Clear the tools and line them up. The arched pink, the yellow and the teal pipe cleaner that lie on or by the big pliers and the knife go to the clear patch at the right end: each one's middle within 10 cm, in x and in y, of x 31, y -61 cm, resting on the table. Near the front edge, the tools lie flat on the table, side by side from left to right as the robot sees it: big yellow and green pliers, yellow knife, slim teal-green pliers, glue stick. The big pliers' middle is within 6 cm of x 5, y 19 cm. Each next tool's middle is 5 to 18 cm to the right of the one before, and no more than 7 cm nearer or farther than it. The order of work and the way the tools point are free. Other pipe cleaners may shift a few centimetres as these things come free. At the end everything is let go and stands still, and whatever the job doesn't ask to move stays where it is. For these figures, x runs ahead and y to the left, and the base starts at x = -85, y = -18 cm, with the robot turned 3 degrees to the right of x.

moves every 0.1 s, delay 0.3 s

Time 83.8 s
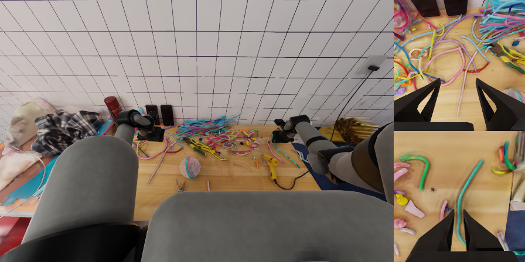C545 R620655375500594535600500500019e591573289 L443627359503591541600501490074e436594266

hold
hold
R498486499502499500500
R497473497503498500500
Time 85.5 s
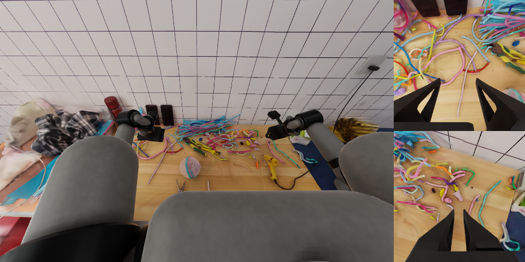C545 R595632365487588546596499528019e604582264 L443627359503591541600501490074e436594266

R465506485501489500500
R464507486500489499500
R464508486499488498500
R466507488499488498500
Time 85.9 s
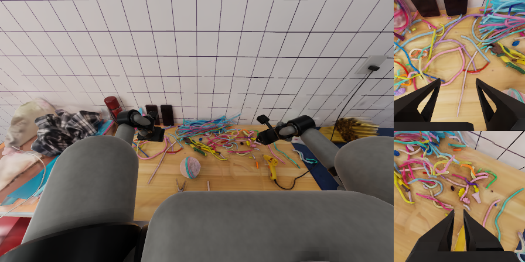C545 R580634360478587545590500543019e605582260 L443627359503591541600501490074e436594266

R467504492499488498500
R466504493499487498500
R466505492498487498500
R468506493498488497500
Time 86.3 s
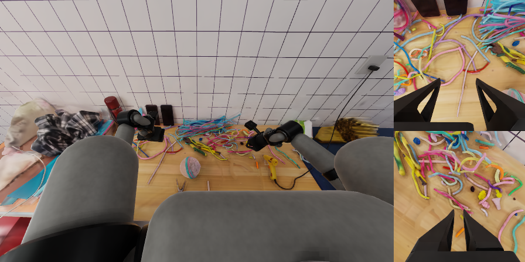C545 R566638354473588539582500557019e605582260 L443627359503591541600501490074e436594266

R467507493499488497500
R466507493498488498500
R468506493498489498500
R473504496499490498500
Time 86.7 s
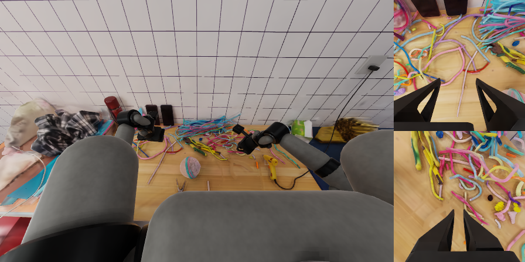C545 R553641350470590532571499570019e604580265 L443627359503591541600501490074e436594266

R476503496499491499500
R481503497499493499500
R485502498500495499500
R487502497500496499500
